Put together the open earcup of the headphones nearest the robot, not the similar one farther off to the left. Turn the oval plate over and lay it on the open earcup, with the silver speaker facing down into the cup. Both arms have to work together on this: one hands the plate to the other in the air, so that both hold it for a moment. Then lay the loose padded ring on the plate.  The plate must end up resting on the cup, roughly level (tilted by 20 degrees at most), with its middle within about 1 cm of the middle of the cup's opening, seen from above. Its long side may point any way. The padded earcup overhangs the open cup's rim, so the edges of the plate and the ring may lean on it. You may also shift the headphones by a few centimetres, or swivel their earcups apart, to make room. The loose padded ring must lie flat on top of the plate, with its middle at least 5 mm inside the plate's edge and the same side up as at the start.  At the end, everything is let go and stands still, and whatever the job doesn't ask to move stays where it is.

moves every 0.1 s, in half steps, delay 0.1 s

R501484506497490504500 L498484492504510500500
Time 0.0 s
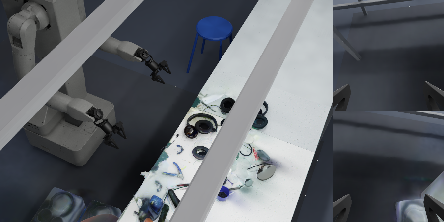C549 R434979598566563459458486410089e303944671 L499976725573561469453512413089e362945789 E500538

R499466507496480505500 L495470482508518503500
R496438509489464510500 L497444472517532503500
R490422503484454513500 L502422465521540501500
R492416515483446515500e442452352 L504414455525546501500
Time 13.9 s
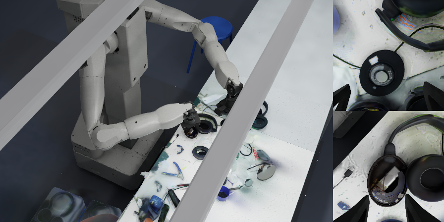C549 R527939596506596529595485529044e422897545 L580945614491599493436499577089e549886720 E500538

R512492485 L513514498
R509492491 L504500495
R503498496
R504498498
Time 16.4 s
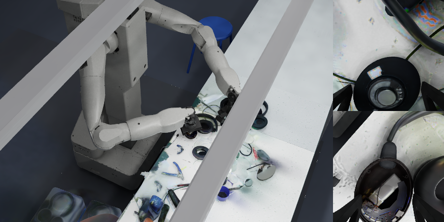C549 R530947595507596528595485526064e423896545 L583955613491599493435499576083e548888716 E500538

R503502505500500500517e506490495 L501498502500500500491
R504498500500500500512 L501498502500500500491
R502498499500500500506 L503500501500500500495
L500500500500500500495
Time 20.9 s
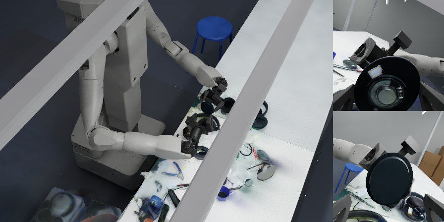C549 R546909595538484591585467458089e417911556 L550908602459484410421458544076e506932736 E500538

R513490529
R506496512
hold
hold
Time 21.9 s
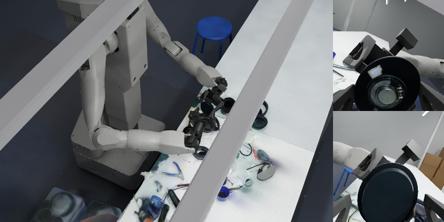C549 R549908602537482591585467459089e420913558 L549908602459484410421458544076e506932736 E500538

R505498511
R504498507502500499495
R502500504502500499495
R500500500502500499491
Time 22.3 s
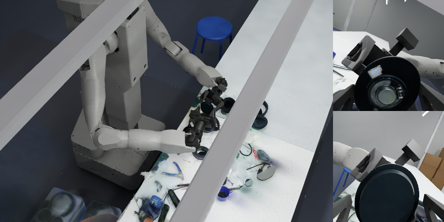C549 R550908604537482591585467459086e421913559 L549908602459484410421458544076e506932736 E500538

R498500501500500500491
R498500501500500500491
R500500500500500500491
R500502500500500500491
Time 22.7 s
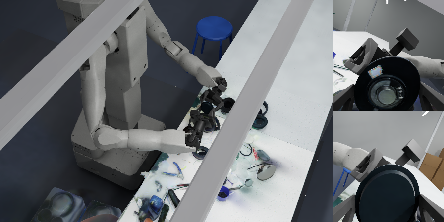C549 R550908604537482591585467459075e421913559 L550908602459484410421458544076e506932736 E500538

R498500501500500500491
R498500501500500500495
R500500500500500500495
R502500499500500500495
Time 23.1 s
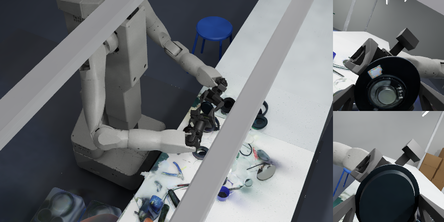C549 R550908604537482591585467459075e421913559 L550908602459483410421458544076e506932736 E500538

R500500500500500500505
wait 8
L500500500500500500514
L500500500500500500514
L500500500500500500510
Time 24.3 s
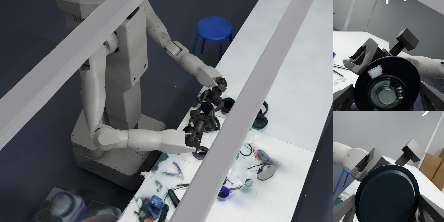C549 R550908604537482591585467459075e421913559 L550908602459483410421458544084e506932736 E500538

hold
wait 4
L512504523
L522508547
R488506477 L543512588
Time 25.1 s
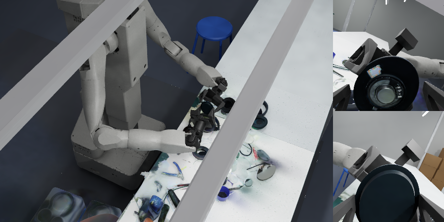C549 R550908604537482591585467459075e421913559 L550907603459483410421458544088e506931737 E500538

R477512456 L562514616
R475520456478496509500 L561512610
R478526466456494516500 L552508592
R479514473446490517500 L532506562
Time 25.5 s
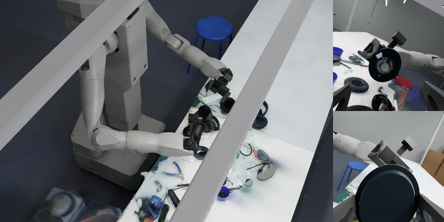C549 R546913599536492593587467464075e419911556 L560908623459483410421458544088e508929749 E500538

R483498475449488515500 L520506544
R484500477449488515500 L511506521
R480510479449490515500 L505504509e496502500
R478512480449490515500 L505502504
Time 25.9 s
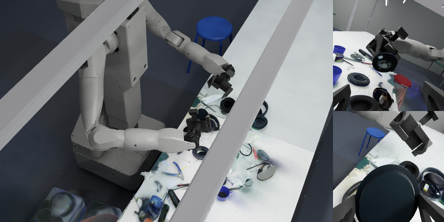C549 R542916595527530592593468484075e419900548 L563908630459483410421458544089e508927754 E500538

R478510480450488517500
R482506478450488517500
R483504480449490515500
R483506480449490515500
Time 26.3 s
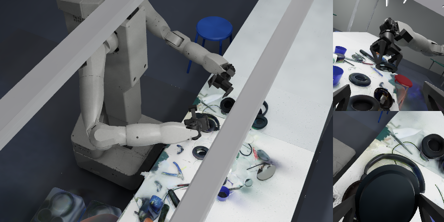C549 R537921591513564576597478502075e422892543 L564908630460483410420458544089e508927754 E500538

R481506481449490515500
R484506481449490515500
R486504485451488514500
R491506487451488514500
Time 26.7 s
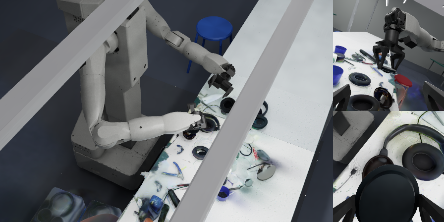C549 R531926586498588548599494515075e426885540 L564908630459483410420458544089e508927754 E500538

R493506495451488514500e551448490
R496524505469492509500e536454491
R494538501478496505500e520468492
R502534499488500499500
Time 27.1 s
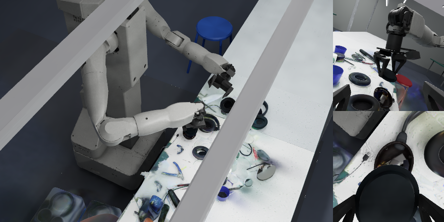C549 R528932587486597522597508523075e433880539 L564909630459483410420458544089e508927754 E500538

R505532506
R503522505
R500510504e505492497
R499502503e504488495
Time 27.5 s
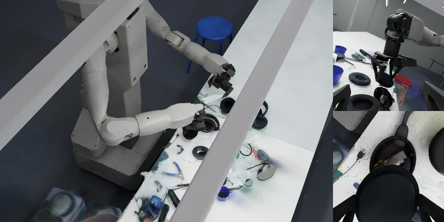C549 R529937586487597519597509523075e434879539 L564909630459483410420458544089e508927754 E500538

R504494498
R509488495
R505492497
hold
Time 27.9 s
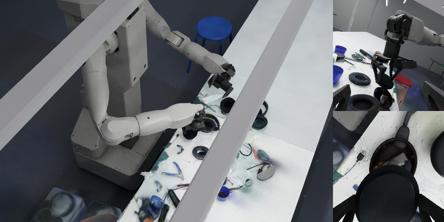C549 R529937587487597519597509523075e434878539 L564909630459483410420458544089e508927754 E500538

hold
hold
R498516517
R496528531
R493534535501500502500
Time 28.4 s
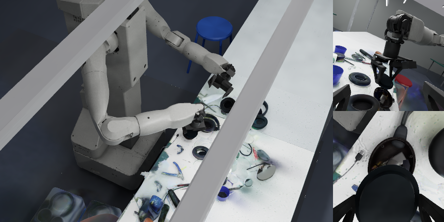C549 R529938587488597519597508521075e435878539 L564909630459483410420458544089e508927754 E500538

R492530538e513498504
R493526530501500502500e512490501
R498512517
R509496509
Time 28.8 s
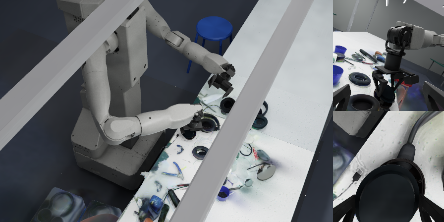C549 R526946593485597519597511521075e436879540 L564909630459483410420458544089e508927754 E500538

R505502506
R501512506
R499516507e508492498
R499518507e508490498
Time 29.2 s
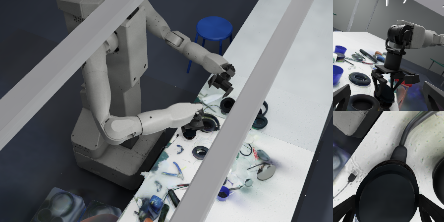C549 R528946595487597519597509521075e437879540 L564909630459483410420458544089e508927754 E500538

R499512503
R508498498
R506496499
R504498500
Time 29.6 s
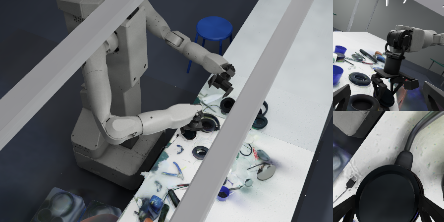C549 R527949595486597519597510522075e437878540 L564909630459483410420458544089e508927754 E500538

hold
hold
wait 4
R501500502500500500514
R500498500500502500513
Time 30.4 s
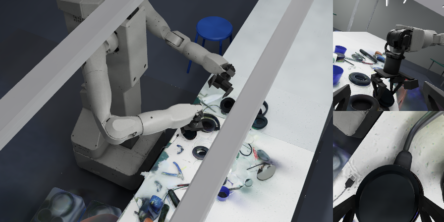C549 R527949595486597519597510521076e437878540 L564909630459483410420458544089e508927754 E500538

R500498500500500500509
hold
hold
hold
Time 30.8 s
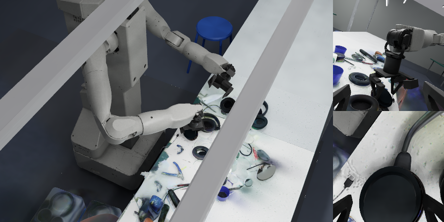C549 R528948595487597519597509521086e438878540 L564909630459483410420458544089e508927754 E500538

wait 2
R499498498
R500496500
R499490498
R501484497
R505464493
R508446489e505462488
R516432456501494497495e500450482
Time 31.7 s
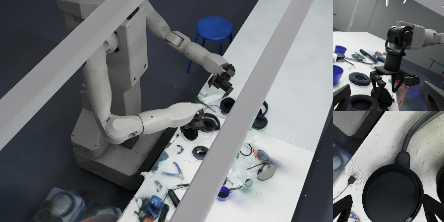C549 R528944595486597520597510522086e438876539 L564909630459483410420458544089e508927754 E500538

R523424423499488494495
R523454392501484493491
R517484376504480494491
R513502372506478495491
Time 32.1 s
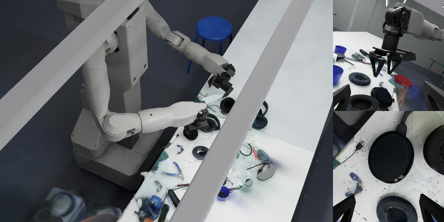C549 R533932581488597519594505533076e437868536 L564909630459483410420458544089e508927754 E500538

R509508376507476496491
R511526411503482496491e500488496
R509544444501490497491e507496501
R507540478502496499491
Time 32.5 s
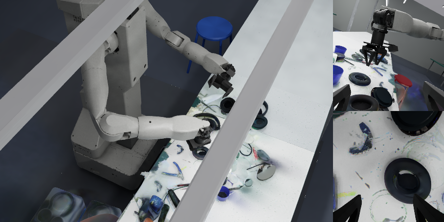C549 R534937559488597521589501546062e435866535 L564909630459483410420458544089e508927754 E500538

R505534502502500499491
R500524509500500500491
R496514506501498502494
R499506503
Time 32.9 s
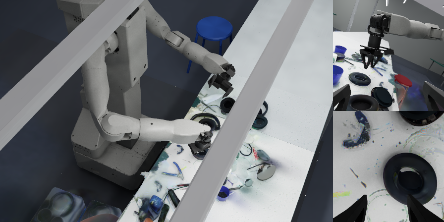C549 R535941558488597521588500547048e436867535 L564909630459483410420458544089e508927754 E500538

R499504503
R499504503
R498504501
R498504501
hold
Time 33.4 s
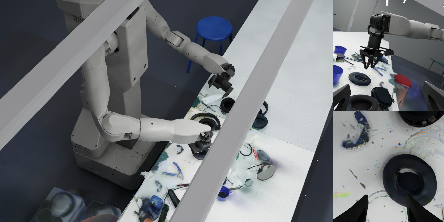C549 R535942558488597522588500548047e436867536 L564909630459483410420458544089e508927754 E500538

hold
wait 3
R501508502
R500516504
R500530504
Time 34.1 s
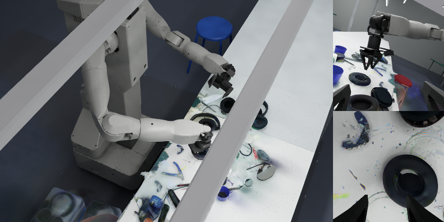C549 R535943558488597522588500548047e436868536 L564909630459483410420458544089e508927754 E500538

R499540507
R498538505
R496532506
R498522505
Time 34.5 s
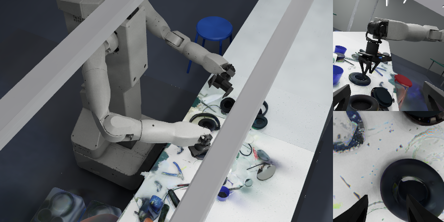C549 R535949559488597522588500548047e437871537 L564909630459483410420458544089e508927754 E500538

R498518505
R499516503
R499516503
R498512501
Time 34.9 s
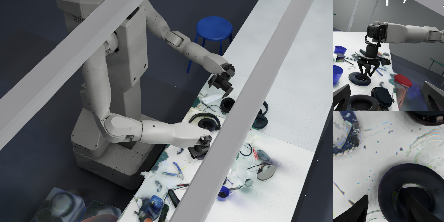C549 R535953560488597522588500548047e437872537 L564909630459483410420458544089e508927754 E500538

R498508501
R500502500499500498495
R500500500499500498495
R499500498500502500490
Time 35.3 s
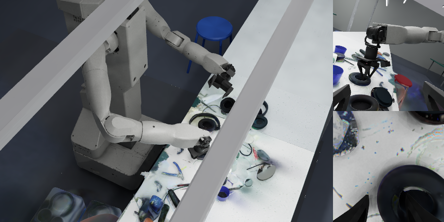C549 R535954560488597522588500548043e437873538 L564909630459483410420458544089e508927754 E500538

R499500498500502500490
R500500500500500500490
R500500500500500500490
R500500500500500500490
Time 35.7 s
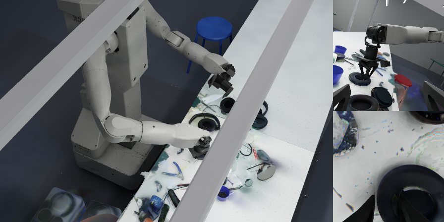C549 R535954560488597522588500548028e437873538 L564909630459483410420458544089e508927754 E500538

R499500498500500500490
R500500500500500500490
R500500500500500500491
R500500500500500500492
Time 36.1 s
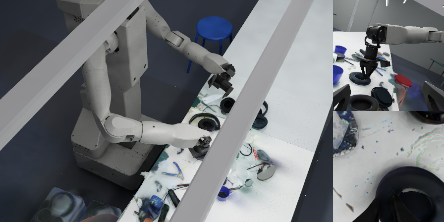C549 R535954560488597522588500548017e437873538 L564909630459483410420458544089e508927754 E500538

R500498500500500500495
R500500500500500500495
R500500500500500500505
hold
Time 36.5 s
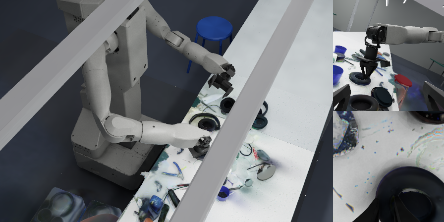C549 R535954560488597522588500548017e437872538 L564909630459483410420458544089e508927754 E500538

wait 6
R500492500
R500484500
R502450499
R499420498
R497378504
R494356510
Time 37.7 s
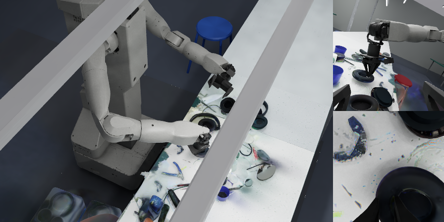C549 R533946562486597522587502548017e435870536 L564909630459483410420458544089e508927754 E500538

R482394523496524497500
R476442528496548500500
R458478540497554504500
R446494548497554504500
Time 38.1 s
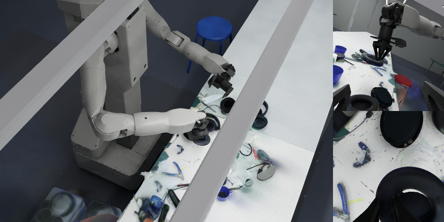C549 R531927567493597522596501528017e429862532 L564909630459483410420458544089e508927754 E500538

R446494552497554504500
R447494554497552504500
R453498553498550501500
R457502556498550501500
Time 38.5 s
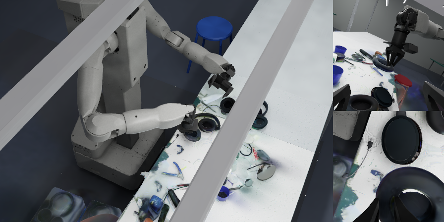C549 R521926578500598521599503489017e420863531 L564909630459483410420458544089e508927754 E500538

R473522548499528503500
R489538544501506502500
R505534531
R503528528
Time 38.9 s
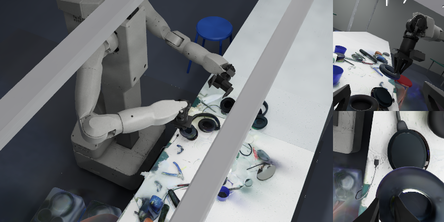C549 R517930586503598521596503472017e417865531 L564909630459483410420458544089e508927754 E500538

R503512514
R502502504
hold
hold
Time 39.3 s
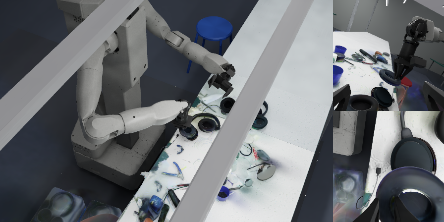C549 R517933589502598521596504472017e419867532 L564909630459483410420458544089e508927754 E500538

hold
R509514518
R516526532
R517532541
R512528537
R509522527501500502500
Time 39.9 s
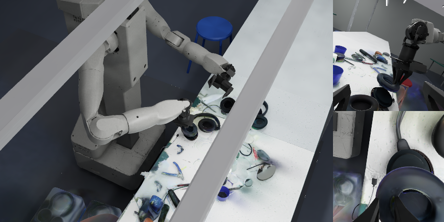C549 R520937595503598521596503472017e423870533 L564909630459483410420458544089e508927754 E500538

R507516519
R506512512
R503514510
R501516506
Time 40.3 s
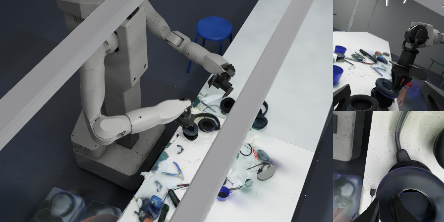C549 R521940598503598522596504472017e426872534 L564909630459483410420458544089e508927754 E500538

R500518504
R499518503
R500516504
R499508503
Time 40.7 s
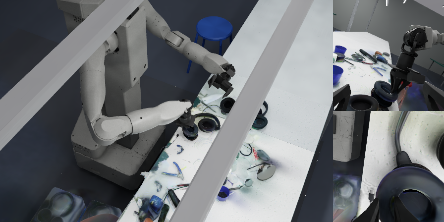C549 R522943598503598521596504471017e426874535 L564909630459483410420458544089e508927754 E500538

R499504503
hold
hold
R501500502500500500520
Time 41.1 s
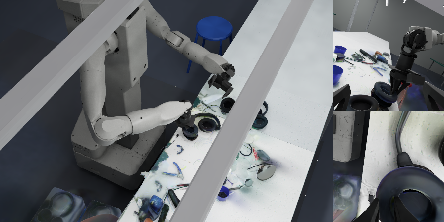C549 R521943598502598521596504471017e426874535 L564909630459483410420458544089e508927754 E500538

R501500502500500500520
R501500502500500500513
hold
hold
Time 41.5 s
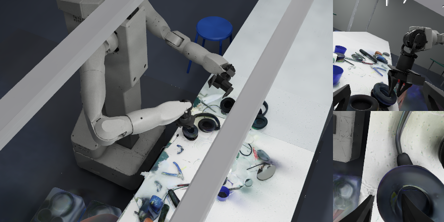C549 R522944599502598522596504471035e426874535 L564909630459483410420458544089e508927754 E500538

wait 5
R500498500
R499490498
R498484496
R499464489
R498446487
R507414465499500498540
R514394448499500498540
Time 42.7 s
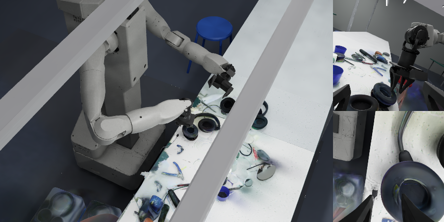C549 R521938597501598521596505472042e426871534 L564909630459483410420458544089e508927754 E500538

R518400443499502498540
R518416448498502496521
R510446463499500498509
R504462473
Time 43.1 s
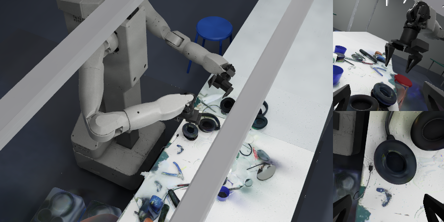C549 R524920588503598521596503471089e424863532 L564909630459483410420458544089e508927754 E500538

R500480487
R500490496
R499494498
R499494498
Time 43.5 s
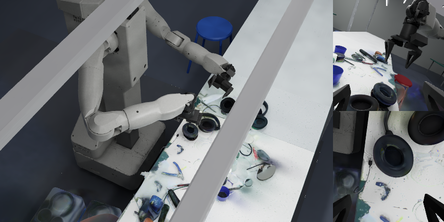C549 R524918586502598521596504472089e424861531 L564909630459483410420458544089e508927754 E500538

R499494498
R499494498
R499496498
hold
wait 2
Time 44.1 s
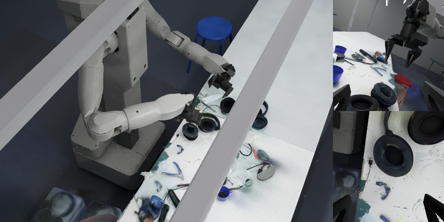C549 R524917586502598521596504472089e424861531 L564909630459483410420458544089e508927754 E500538

hold
hold
hold
hold
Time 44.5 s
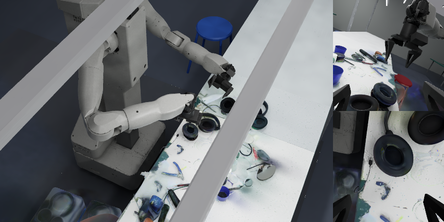C549 R524917586502598521596504472089e424861531 L564909630459483410420458544089e508927754 E500538

hold
hold
hold
hold
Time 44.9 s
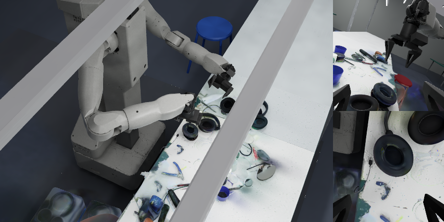C549 R524917586502598521596504472089e424861531 L564909630459483410420458544089e508927754 E500538

hold
hold
hold
hold
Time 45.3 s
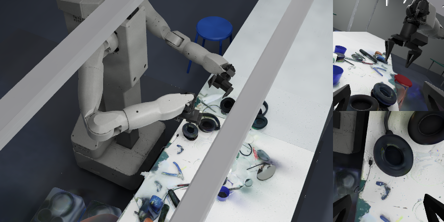C549 R524917586502598521596504472089e424861531 L564909630459483410420458544089e508927754 E500538

done
